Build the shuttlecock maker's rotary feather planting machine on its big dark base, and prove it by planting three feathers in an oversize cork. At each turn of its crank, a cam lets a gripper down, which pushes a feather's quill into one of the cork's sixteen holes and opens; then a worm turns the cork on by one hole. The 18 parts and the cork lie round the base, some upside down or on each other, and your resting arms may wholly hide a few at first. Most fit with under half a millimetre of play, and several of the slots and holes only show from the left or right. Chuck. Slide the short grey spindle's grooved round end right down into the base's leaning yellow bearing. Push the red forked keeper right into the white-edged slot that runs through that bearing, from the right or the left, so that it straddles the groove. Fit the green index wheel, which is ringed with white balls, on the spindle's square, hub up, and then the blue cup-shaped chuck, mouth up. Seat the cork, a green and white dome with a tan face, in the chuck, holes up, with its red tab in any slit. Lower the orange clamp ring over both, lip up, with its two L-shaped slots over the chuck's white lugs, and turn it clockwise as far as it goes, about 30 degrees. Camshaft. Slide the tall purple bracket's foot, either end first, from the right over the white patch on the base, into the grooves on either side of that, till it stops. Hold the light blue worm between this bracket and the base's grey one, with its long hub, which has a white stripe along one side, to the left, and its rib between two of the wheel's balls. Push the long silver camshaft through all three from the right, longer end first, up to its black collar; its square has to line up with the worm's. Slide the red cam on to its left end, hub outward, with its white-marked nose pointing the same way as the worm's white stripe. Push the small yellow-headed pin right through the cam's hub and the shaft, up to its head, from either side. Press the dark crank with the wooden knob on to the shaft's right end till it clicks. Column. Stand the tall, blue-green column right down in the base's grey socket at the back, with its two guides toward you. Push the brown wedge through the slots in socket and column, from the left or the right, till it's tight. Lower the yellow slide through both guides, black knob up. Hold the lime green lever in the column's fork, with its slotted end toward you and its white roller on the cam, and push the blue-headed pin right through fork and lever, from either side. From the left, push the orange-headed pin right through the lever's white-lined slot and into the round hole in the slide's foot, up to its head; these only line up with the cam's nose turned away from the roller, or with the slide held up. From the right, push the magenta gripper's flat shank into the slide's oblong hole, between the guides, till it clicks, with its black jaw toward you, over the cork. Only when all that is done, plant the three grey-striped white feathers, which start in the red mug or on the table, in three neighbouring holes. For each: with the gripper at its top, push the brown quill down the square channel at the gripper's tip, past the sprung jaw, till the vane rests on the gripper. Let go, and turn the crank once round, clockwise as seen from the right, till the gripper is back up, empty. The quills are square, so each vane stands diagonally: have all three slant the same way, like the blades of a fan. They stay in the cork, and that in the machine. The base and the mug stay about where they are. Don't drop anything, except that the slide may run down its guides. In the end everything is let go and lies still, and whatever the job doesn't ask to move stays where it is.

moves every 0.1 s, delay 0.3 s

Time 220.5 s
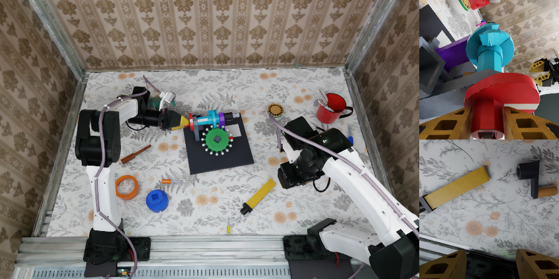C560 R554703332495599510594501533039 L476711390599514493510409460022

R498500501 L500502499497500498500
R498500501 L500502499497500498500
R498500501 L500502499497500498500
R498500501 L500502499497500498500
L500502499497500498500
L500502499497500498500
L500502499497500498500
R504497500499501500500 L499502500498500499500
R511494500499503500500 L498502500499500500500
R520494501498507500500 L498502501499500500523
R526493500498510500500 L498501501499500500523
R531494499498512500500 L490501500498500501514
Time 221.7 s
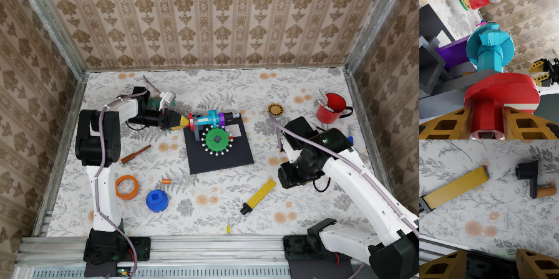C560 R555703333496599510595501532039 L476711390599514493510409461022

R533495498499514501500 L481504497494500501500
R534498496498515501500 L471502490490500503500
R532502493498514501500 L464504478483500505500
R519503492497508501500 L465500463474499510495
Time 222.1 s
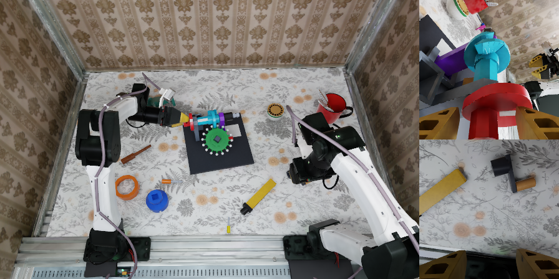C560 R565702335498599510599500517039 L476708392599514493510412453044

R506503492497502502500 L472495453469500513495
R498501494498498502500 L485491444468502515492
R497500495498497502500 L491483437469504517494
R496500495498497502500 L494480443474503515500
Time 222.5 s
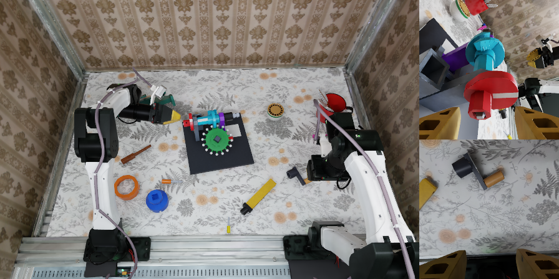C560 R576702335501599511600499498039 L468707392598517494513411455041

R496500495498498502500 L496484442474503516500
R497500496498498502500 L499493437471503517500
R498500496 L498499444472503515500
R499500498 L499502443473503517500
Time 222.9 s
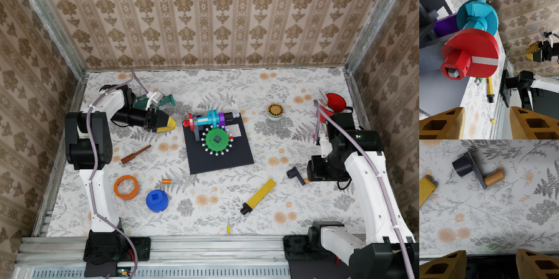C560 R575703335500599510600500500039 L466702381596527490523408468034

L499504441472502519500
L498504446475502517500
L500507447477502519500
L500512447477502521500
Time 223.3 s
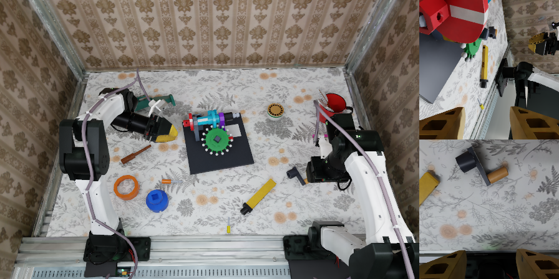C560 R575703334499600509600501501039 L468702369592536483533408481034

L498512453479502518500
L499514454479502520500
L498517454479502522500
L501522448478502526500
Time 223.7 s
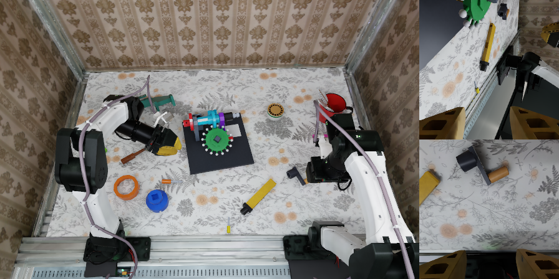C560 R575703333498600509600501502039 L471703358585546476545411493034

L502522447478503528500
L503523453481502530500
L503524459482502532500
L504524461484501533500
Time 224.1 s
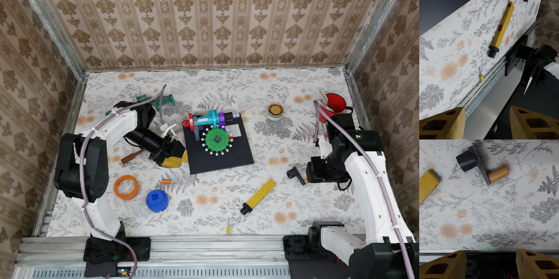C560 R575703333498600509600501502039 L475708348576555467559419501034

L504523463486501534500
L505522465488500536500
L507521468491500537500
L510521471493499538500
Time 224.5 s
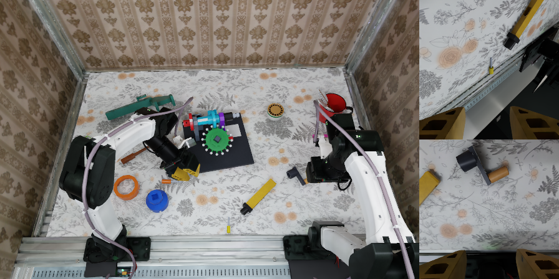C560 R575703333498600509600501502039 L483713339560567457575434504034

L509522471495498539500
L508522470498497539500
L508520470501496538500
L498517478501495532500
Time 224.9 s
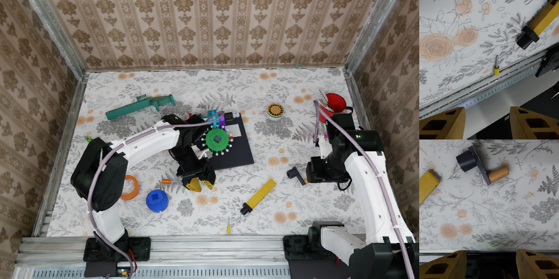C560 R575703333498600509600501502039 L494716331541579454589454501034

L496516478503496529500
L494517479504497526500
L497517479505498525500
L494516480504500522500
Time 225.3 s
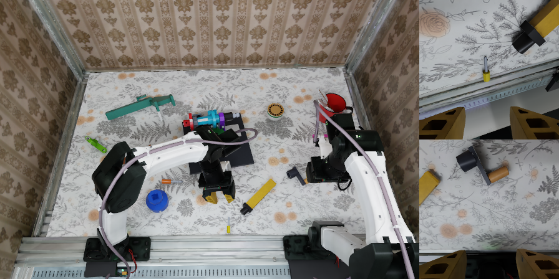C560 R575703333498600509600501502039 L505719322524587457596473498034

L487519484503499521500
L480520489503498520500
L478521491502499519500
L478521491502500517500
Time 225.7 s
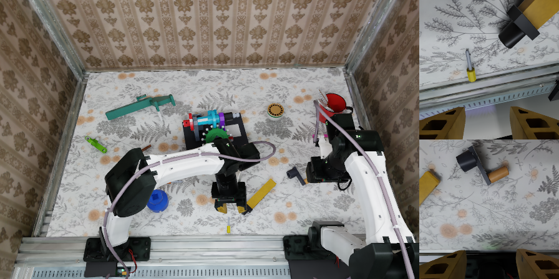C560 R575703333498600509600501502039 L513721315516591461598481496034

L478520492502500517500
L477519494502500516500
L475519494501500517500
L475520494501500517500
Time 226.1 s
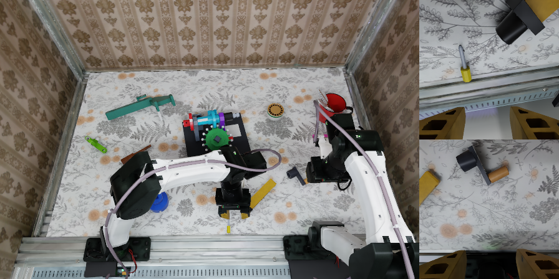C560 R575703333498600508600501502039 L515723311512592463599485496034

L474520494501501517500
L474519496501501516500
L472516498501500516500
L472515501501500516500
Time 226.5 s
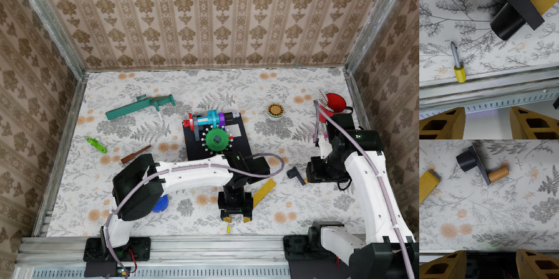C560 R575703333498600508600501502039 L516724309511592463599486496034

L471515501501500516500
L471515501501500516500
L471515501501500516500
L472513500500500515500
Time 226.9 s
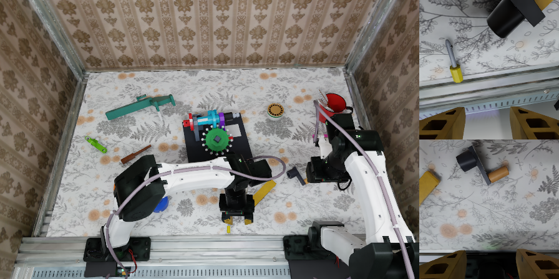C560 R575703333498600508600501502039 L517725308511592464599487496034

L473508498499500513500
L477504496498500511500
L481501496498500508500
L487500497498500505500
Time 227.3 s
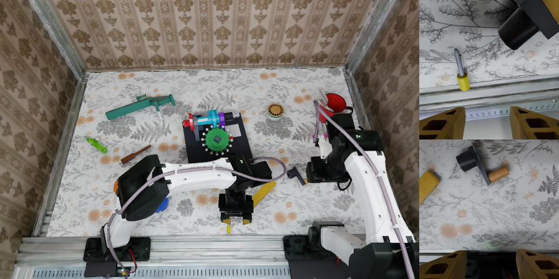C560 R575703333498600508600501502039 L515728309506594465600492495034

L492500498499500503500
L497499499
L500498499
L501498500
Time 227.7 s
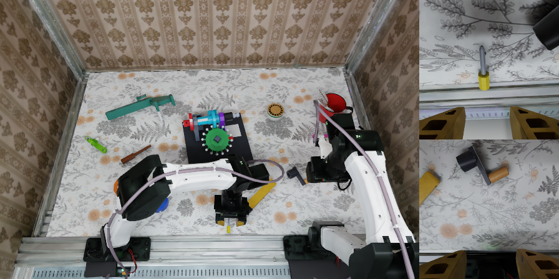C560 R575703334498600508600501502039 L510729308499593464600500495034

L502498500
L502498500
L502498500
L502498501
L502498501
L502498500
L502498500
L502498500
L502499501
L501498501
L501499501
L503506499
L504513497
L504514497
L503517497500501499500
L503519496
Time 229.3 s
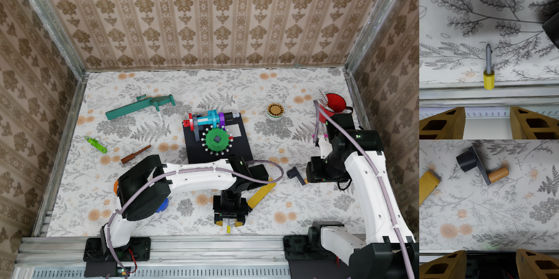C560 R575703334498600509600501502039 L509729308498593464600501495034

L503517496
L502517496
L502516495
L502518494
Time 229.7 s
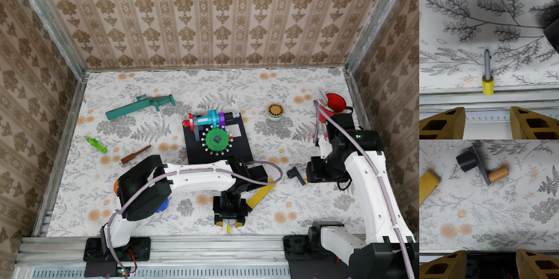C560 R575703334498600509600501502039 L509731308499593464600500495034

L502519493
L502519494
L501519495
L501519495
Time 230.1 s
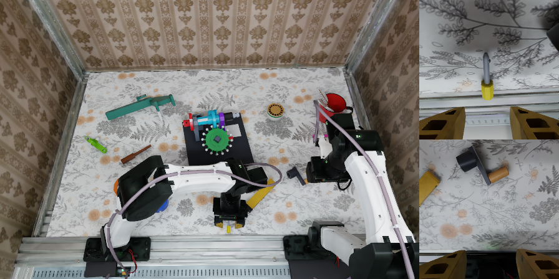C560 R575703334498600509600501502039 L510732307499594465600499494034

L501517495
L501515495
L501513496
L501512497
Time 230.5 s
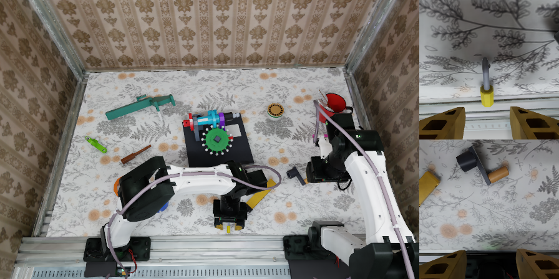C560 R575703334498600509600501502039 L509735306499594465600499494034

L501512497
L501512497
L500510497
L500506498
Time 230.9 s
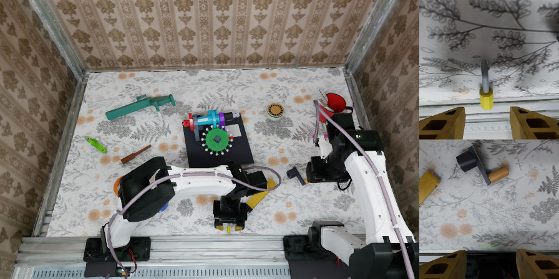C560 R575703334498600509600501502039 L510735306499594465600499494034

L501502499
hold
hold
hold
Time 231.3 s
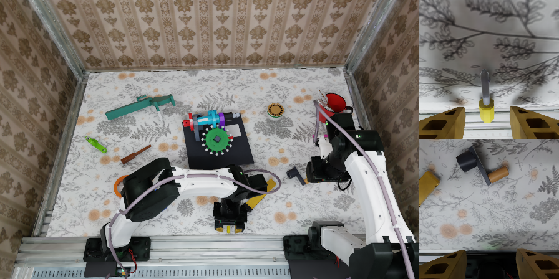C560 R575703334498600509600501502039 L509738305498593465600500494034

hold
L499500500500500500466
L499500500500500500466
L499500500500500500488
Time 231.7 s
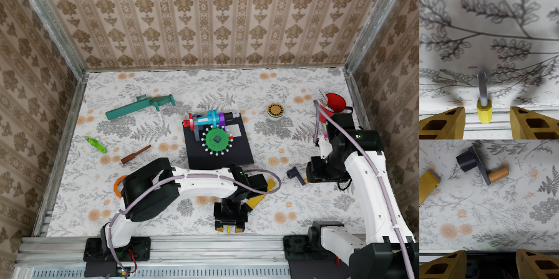C560 R575703334498600509600501502039 L510738305498594465600500494034

L500500500500500500492
L499500500500500500492
L499500500500500500492
hold
